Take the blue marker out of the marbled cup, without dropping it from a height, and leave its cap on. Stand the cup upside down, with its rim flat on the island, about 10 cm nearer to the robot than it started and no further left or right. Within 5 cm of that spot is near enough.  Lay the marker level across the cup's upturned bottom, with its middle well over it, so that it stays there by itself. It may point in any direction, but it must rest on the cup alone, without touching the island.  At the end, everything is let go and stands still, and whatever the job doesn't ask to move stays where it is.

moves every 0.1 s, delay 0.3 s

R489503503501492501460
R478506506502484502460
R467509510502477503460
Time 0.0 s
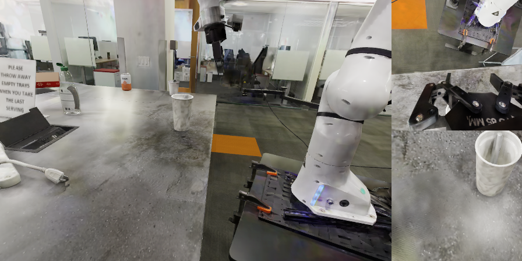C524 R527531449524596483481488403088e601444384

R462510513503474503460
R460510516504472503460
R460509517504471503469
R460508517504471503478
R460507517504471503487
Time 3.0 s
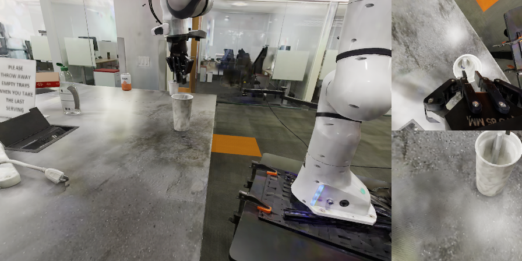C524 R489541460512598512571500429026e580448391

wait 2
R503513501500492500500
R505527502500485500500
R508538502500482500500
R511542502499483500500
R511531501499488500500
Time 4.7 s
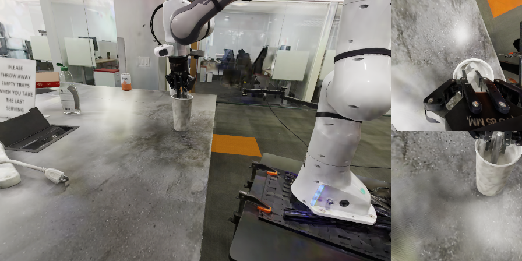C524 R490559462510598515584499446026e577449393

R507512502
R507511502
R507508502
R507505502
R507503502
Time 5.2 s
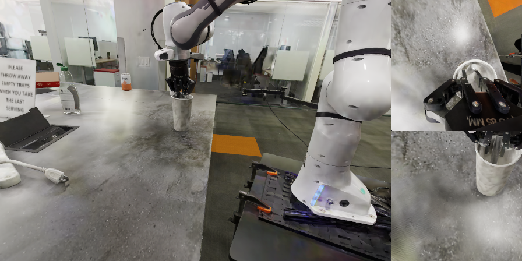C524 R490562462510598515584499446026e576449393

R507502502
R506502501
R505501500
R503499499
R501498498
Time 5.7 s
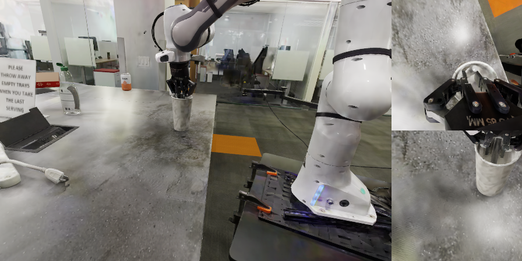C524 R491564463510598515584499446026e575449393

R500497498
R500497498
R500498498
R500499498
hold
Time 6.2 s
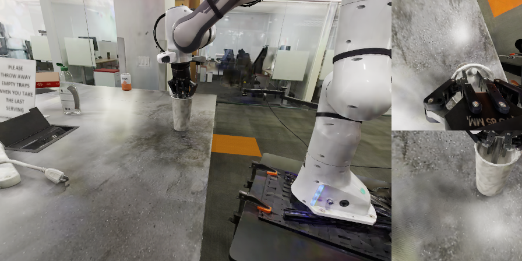C524 R492564463510598514584499446026e576449394

hold
hold
hold
R500501500500500500474
R499500500500500500474
R499500500500500500477
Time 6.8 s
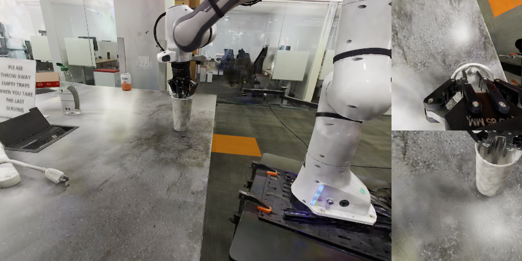C524 R492563463510598514584500446026e576449393

R499500500500500500485
R499500500500500500485
R499500500500500500485
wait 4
R501479503496500502490
R503458507493500505490
R506438509489500507490
R509425510487500507490
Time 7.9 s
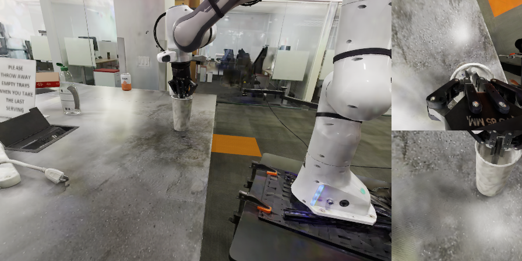C524 R492563463510598514584500446014e576449393

R510421509486500507490
R509423507485500507490
R504441512483500509490
R500459517482500510490
R495483527479501511490
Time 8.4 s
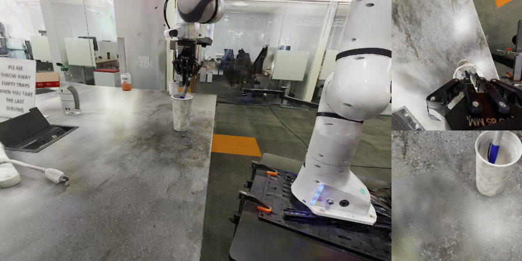C524 R494542467500600503584502446014e584447392

R491501534477502512490
R487513540476502513490
R484518543476502513490
R483522542477501514490
R482524540477501514490
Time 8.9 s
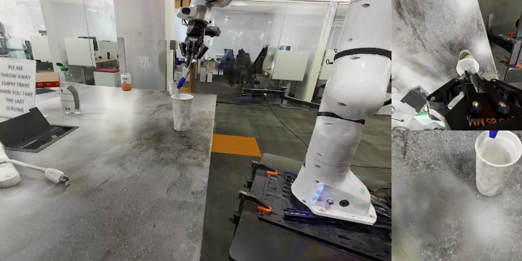C524 R495528474483597481582503443014e584448397

R484532533480500512490
R486538527483499510490
R487536518487499507490
R487538511489498506490
R488538507490498506490
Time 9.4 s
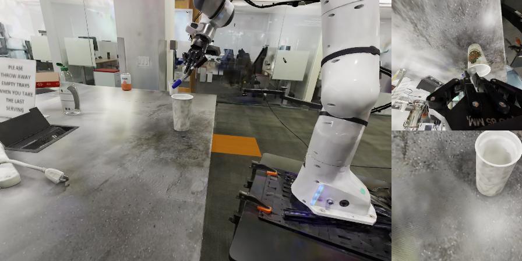C524 R493538488464583458578503438014e573457413

R489540506490498506490
R492531504492498505490
R493533505492499505490
R492535505491499506490
R492539506490499507490
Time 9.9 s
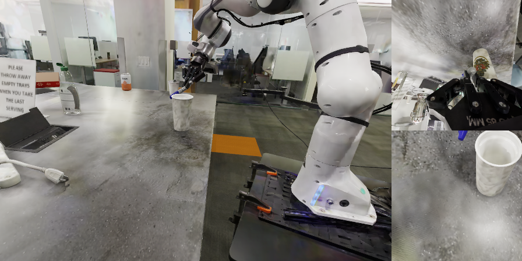C524 R491554493458575449578501437014e567466424

R493532504492499506490
R493535505491499506490
R493535505491499506490
R492535505491498506490
R493532505492498506490
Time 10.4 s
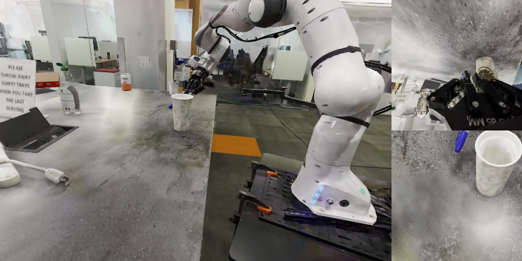C524 R491568495452568444577501436014e565475432

R493528504493498505490
R493523502495498504490
R493518501496498503490
R493513499496498503490
R493510499497498503490
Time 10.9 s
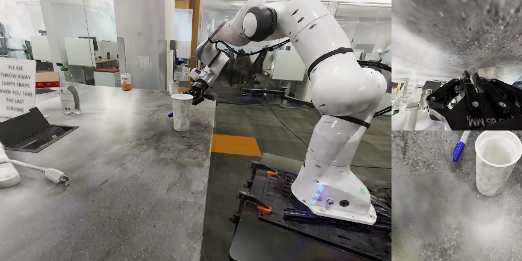C524 R491581497448561440576500435014e564484439

R494508499497498503490
R495507499497498502490
R496509498498498502490
R496509498498498501490
R496510498498498501490
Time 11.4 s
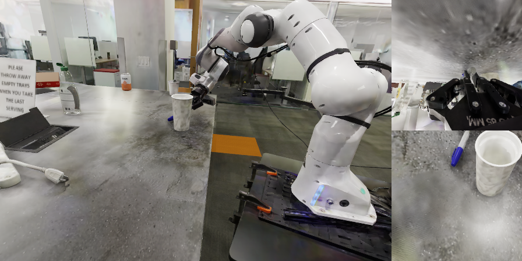C524 R490586498447559439576500435014e563488441

R496511498
R496510498
R497509497
R497508497
R497507497
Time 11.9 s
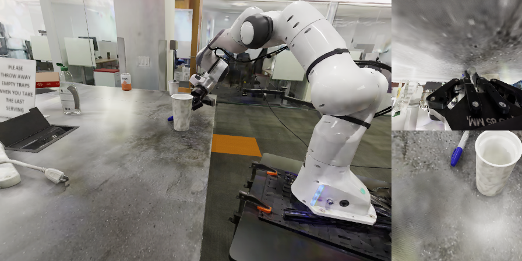C524 R490587498447559439576500435014e563489442

R497506497
R496506497
R497506497
R498505498
R499503499
hold
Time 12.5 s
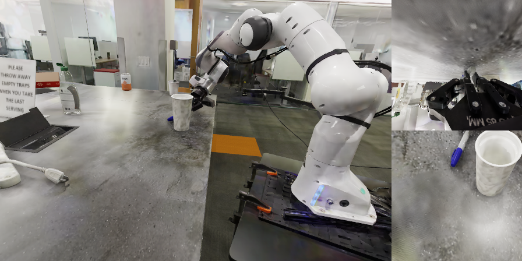C524 R489588498447558438576500435014e563491442

hold
R501502500
R501502500
R501502500
R501502500
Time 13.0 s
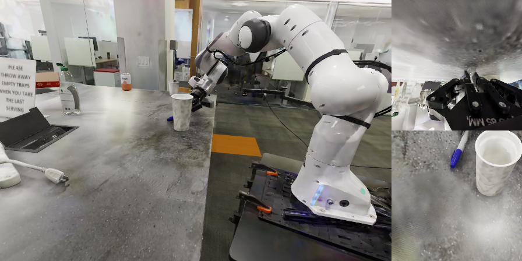C524 R489588497447557437577500436014e563492443

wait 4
R501501500500500499540
R501501500500500499540
R501499500500500499540
R498493500501500500540
R504476488498504504540
R510462474495509507540
R517451461492513511538
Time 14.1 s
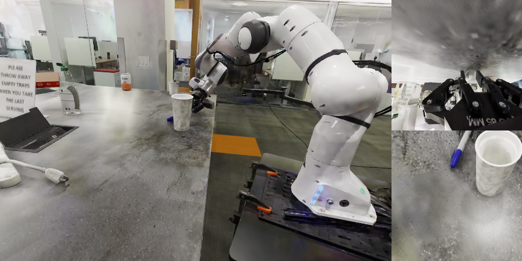C524 R489590497448557436577499436033e562493443

R523443452491516512529
R525447447491517513521
R525455446491517513512
R522465449492515512500
R515474460495511508500
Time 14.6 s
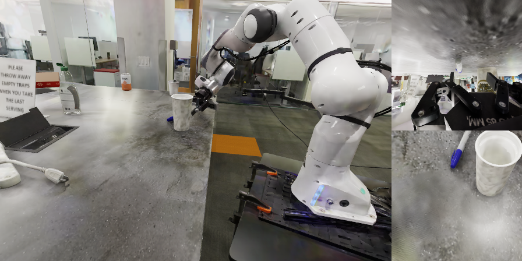C524 R493582490438548438570499429081e566483439

R511477467496509507500
R508478472497508506500
R506478475498507506500
R506479478498507506500
R505480481498506506500
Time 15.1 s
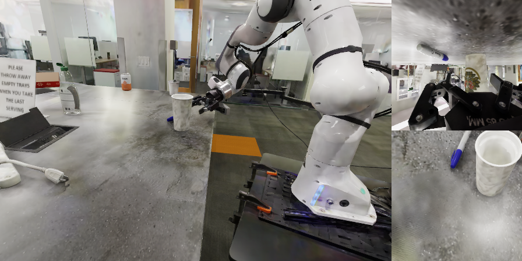C524 R500576477425535444559499419088e573470431

R504481484499505505500
R504481485499505505500
R503481486499504505500
R503480486499504504500
R502481488499504504500
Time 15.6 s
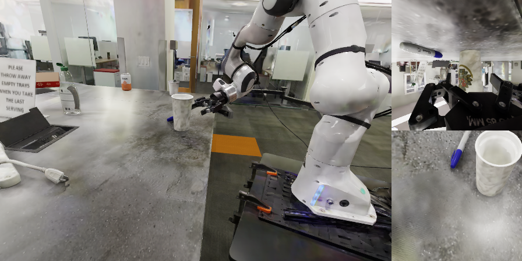C524 R502575471420530448554499416088e575466429

R500481491500503503500
R499482493501502503500
R499483495501501503500
R498484495
R498484496
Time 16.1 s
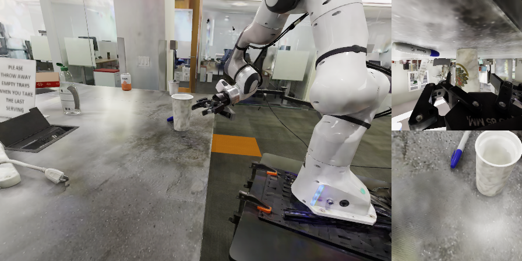C524 R503574469418527450551498414088e576465427

R499485496
R499489497
R500494498
hold
R500502500
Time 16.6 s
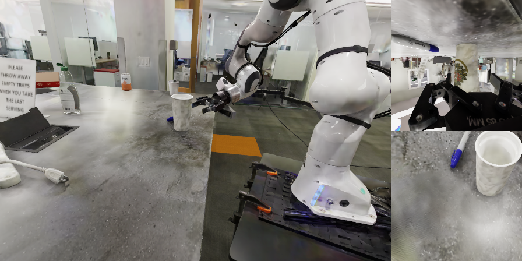C524 R503571468417526451551500414088e578463426

R499504500
R499503501
R499503502
R499502502
R499502502
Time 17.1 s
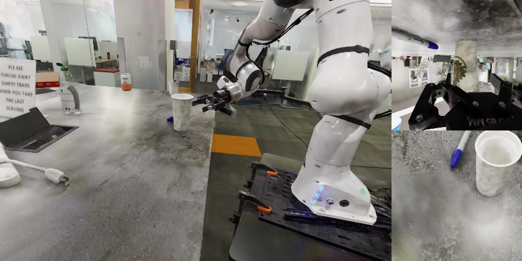C524 R503569467416526451550500414088e579462424

R499502502
R499502502
R499502502
R499502502
R499501502
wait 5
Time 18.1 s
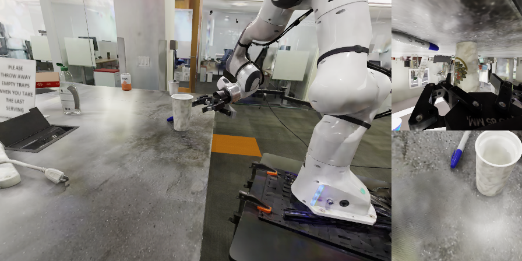C524 R503570468417526451550500414088e579462425

hold
R489503492
R478506486
R479507486
R477510484
R478511485
R479510486
R486508489
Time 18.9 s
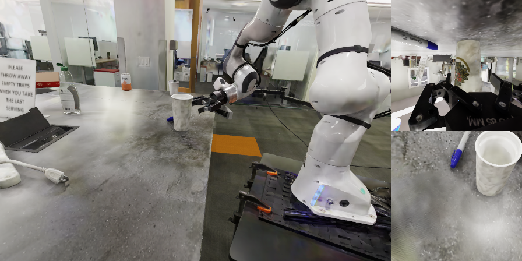C524 R498571465417524451551500414088e577463425

R489507490
R491506491
R491506491
R491506491
R492507491
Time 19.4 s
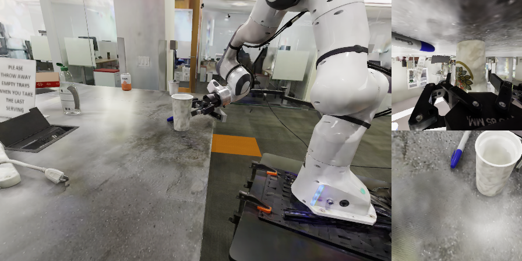C524 R491573462417524450551499414088e574464425

R493507491
R493506491
R494506492
R496505494
R499504495
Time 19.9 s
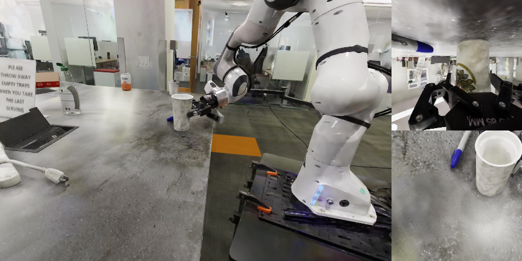C524 R488574460417524450551499414088e573464425

R501504496
R501503497
R501503497
R501502496
R501501497
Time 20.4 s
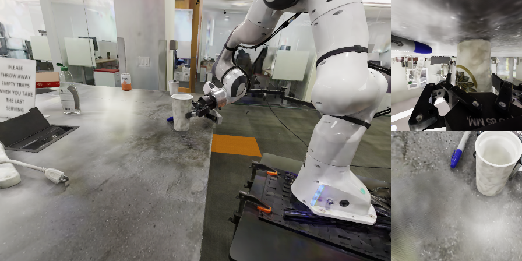C524 R486574459417524450551499414088e572464424

R501499498
R501497499
R501497500
R501497500
R501497500
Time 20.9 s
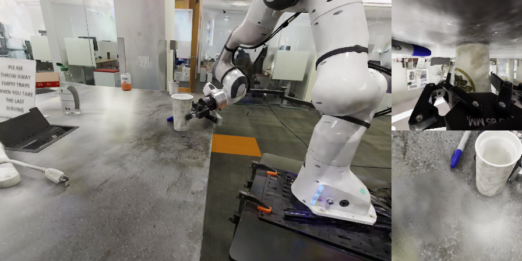C524 R486576458417525451551500414088e572464424

hold
hold
hold
hold
hold
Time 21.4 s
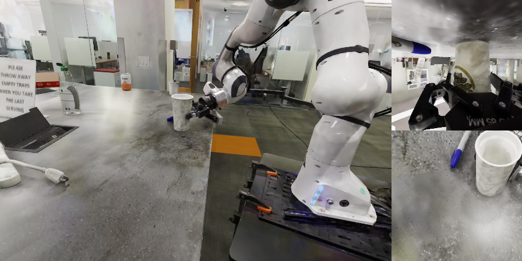C524 R486575458417526451551500414088e572464423

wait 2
R499501500499500499460
R499501500499500499460
R499501500499500499460
R500501500499500499460
R500501500499500499460
R500501500500500499460
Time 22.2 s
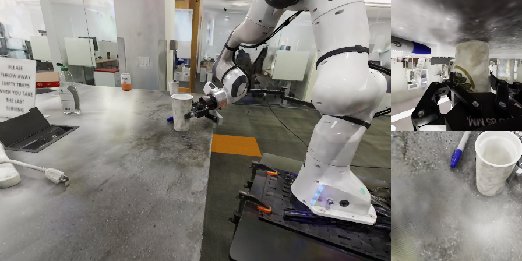C524 R486575458417526451551500414077e572463423

hold
hold
hold
hold
R503486498498500503490
R505470497496500506490
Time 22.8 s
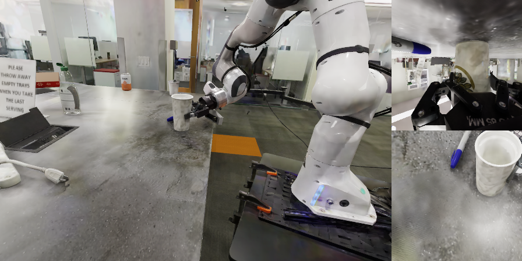C524 R486575458417526451550500414077e572463423

R514460493495500509490
R521450489493500512490
R531451485493500514490
R536456484493500514490
R536464483494500513490
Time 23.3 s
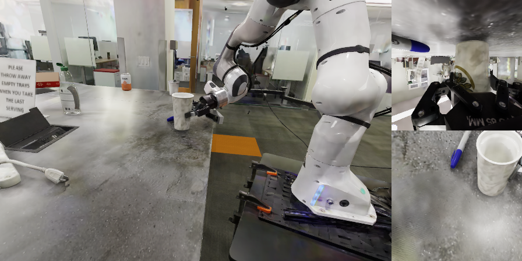C524 R487572457416524451550499414077e573462423

R527471487497499511490
R523474487498499511490
R519475488499498511490
R519475489499498511490
R519476491499498510490
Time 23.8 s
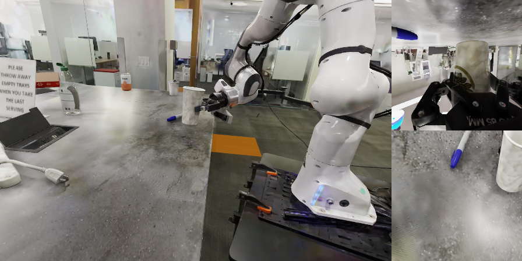C524 R497565453414512451549496413077e578459421

R518476493500498509490
R516476493500498509490
R515476493500499509490
R515476493500499509490
R515477494500499509490
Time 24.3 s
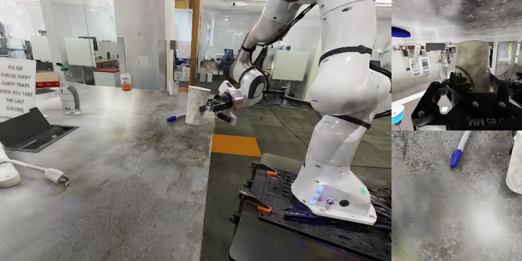C524 R501563450413508451549495413077e580459421

R512478495481499497490
R510479497462500485490
R508479498447500475490
R506479499439500470490
R505479499436500468490
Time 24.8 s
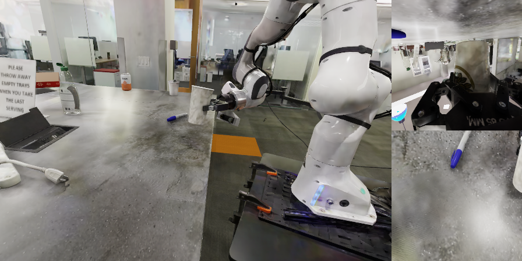C524 R504562448413505451549492413077e581458421

R505479499435500467490
R504479498434500467490
R504479498433500466490
R503479497433500466490
R503479497432500465490
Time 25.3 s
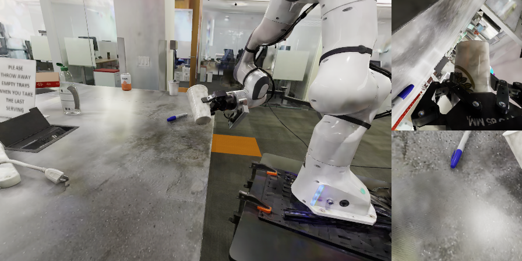C524 R505562448413505451523415453077e581458421

R502479497431500465490
R503480498431501464490
R503480498430501464490
R503480498429501463490
R502480498428501462490
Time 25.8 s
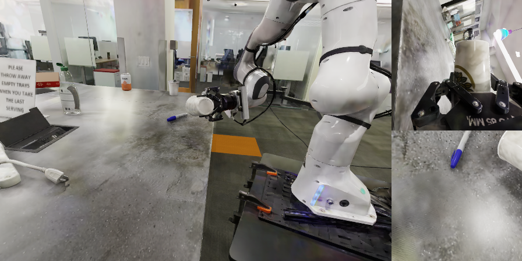C524 R505562449413504450478408531077e581458420

R502480497426500462490
R502480497445500473490
R503481497463499484490
R503481498480499494490
R503481498490499500490
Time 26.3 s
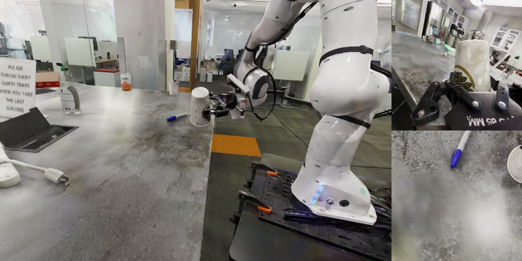C524 R505562449413504451451474583077e580458420

R503481498494499502490
R503481498496498503490
R503484498497499503490
R503488499
R502494499
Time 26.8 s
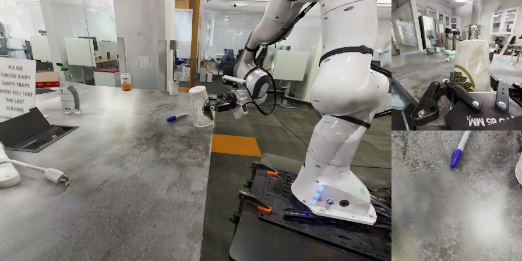C524 R505561449413503451450500587077e580458420

R502498499
hold
hold
hold
hold
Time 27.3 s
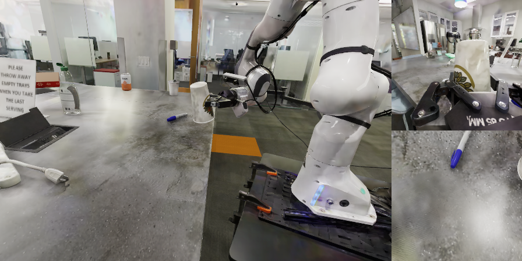C524 R506557448414500450450501586077e581457419

hold
hold
hold
hold
hold
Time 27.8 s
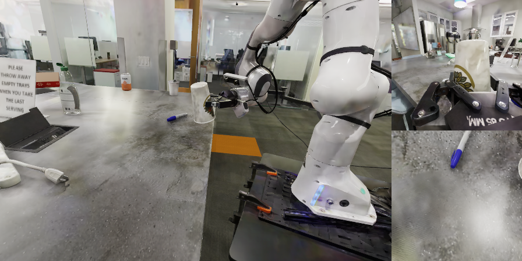C524 R506557448413500450450501587077e582457419

hold
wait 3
R500513501497500507490
R499522501494500512490
R499526502493500512490
R497532506492501512490
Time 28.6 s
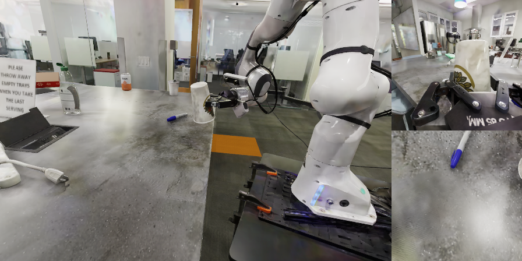C524 R506557448414499450450501586077e581458420

R495531509493501512490
R494527510494501511490
R493523510494501510490
R494519509495501509490
R494514508496501506490
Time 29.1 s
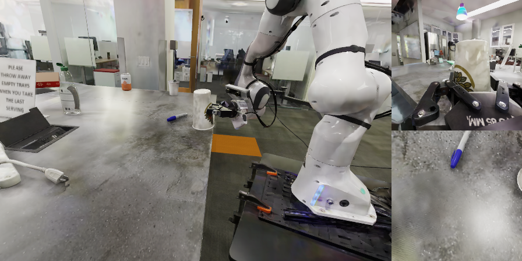C524 R507564446415484449449501586077e577467430

R494513508498501504490
R494513507499501502490
R495512507
R495511506
R496511505
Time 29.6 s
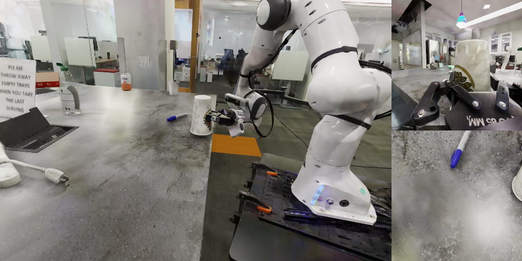C524 R507569447417475450448501586077e575476438

R496509504
R496507504
R496506504
R496505504
R496505503
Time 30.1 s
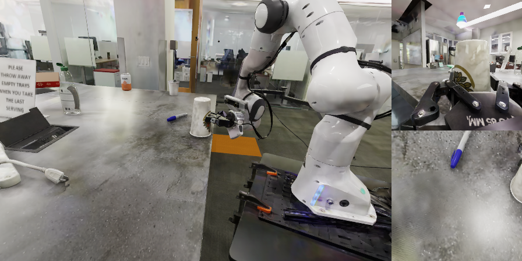C524 R507571447417475450448500585077e574478439

R497504502
R498503501
R499502500
R499502500
R499503500
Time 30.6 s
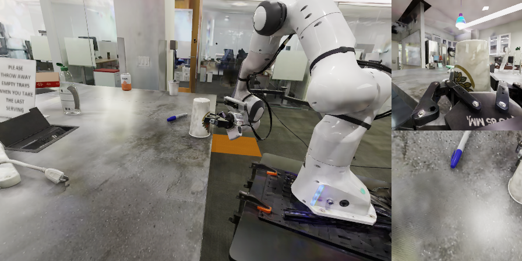C524 R506572448417474451449500586077e573480440

R499503500
R499503500
R499503500
R499503500
R499503500
R499503500
R499503500500501499514
R499503500500501499511
R499503500500501499511
R500503499500500499506
R501502497
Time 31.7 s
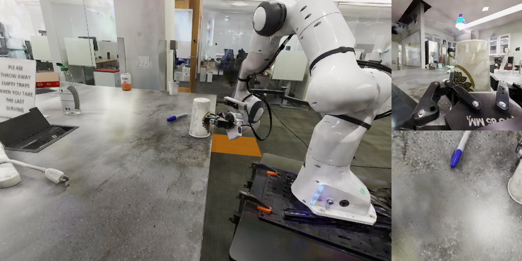C524 R506572448417473451449500586077e573480441

R501501497
R501500497
R501500498
R501499498
R502499498
